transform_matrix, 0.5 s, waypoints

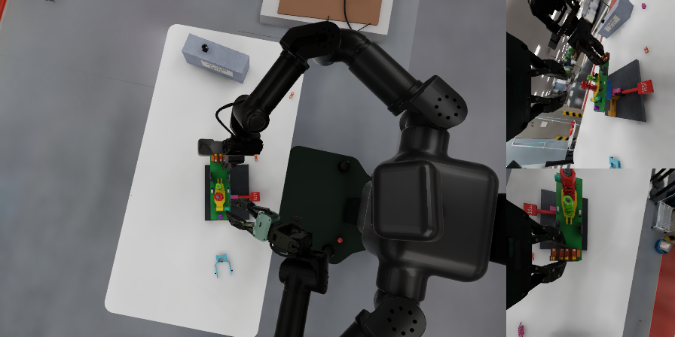R 500 -74 108, 33 8 -94, 24 -97 0, 36. L 430 94 237, 87 -18 -46, 4 95 -30, 30. Camera 368 57 1193, 2 -11 -99, -98 -22 1
right matrix: 0.913 0.242 0.329 0.500 0.227 -0.970 0.084 -0.074 0.340 -0.002 -0.941 0.108; gripper: 0.036
left matrix: -0.491 0.035 0.871 0.430 -0.249 0.952 -0.178 0.094 -0.835 -0.304 -0.459 0.237; gripper: 0.030

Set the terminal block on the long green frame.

right matrix: 0.912 0.243 0.329 0.510 0.228 -0.970 0.085 -0.072 0.340 -0.003 -0.940 0.108; gripper: 0.000
left matrix: -0.490 0.034 0.871 0.430 -0.249 0.952 -0.178 0.094 -0.835 -0.304 -0.458 0.237
